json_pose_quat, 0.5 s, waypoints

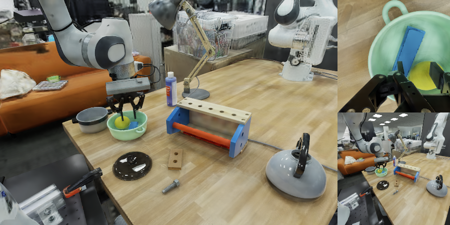R 383 328 68, 0 6 -100, -96 27 2, 43. Camera 175 -340 446, 44 76 -48, 85 -52 -5
{"arm": {"position": [0.383, 0.328, 0.068], "rotation": [0.020, -0.604, 0.796, 0.025], "gripper": 0.043}}

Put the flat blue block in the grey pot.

{"arm": {"position": [0.382, 0.313, 0.076], "rotation": [0.000, -0.482, 0.876, -0.001]}}
